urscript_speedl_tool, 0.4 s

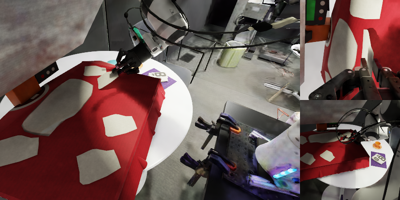R -112 368 550, -77 58 -28, 55 82 18, 12. Camera 526, 7 69 72, 100 -10 0

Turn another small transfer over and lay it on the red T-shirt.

speedl(in_tool([-0.002, 0.056, -0.016, 0.00, 0.01, -0.01]), a=5)
rq_move(165)
